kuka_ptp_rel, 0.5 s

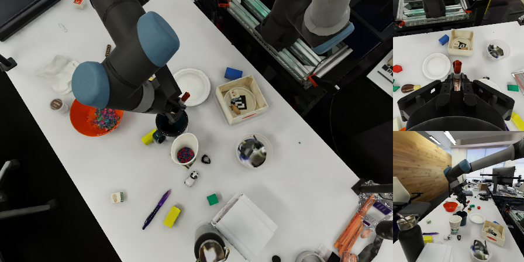R joints -188 -65 83 -76 -89 182, 525 70 191, -51 9 -86, 18 98 0, 17. Camera 646 306 806, -18 -22 -96, -79 61 0

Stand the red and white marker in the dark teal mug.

PTP_REL {A1 0.00, A2 1.61, A3 0.53, A4 -1.96, A5 -0.01, A6 0.05}
GRIP(0.3)
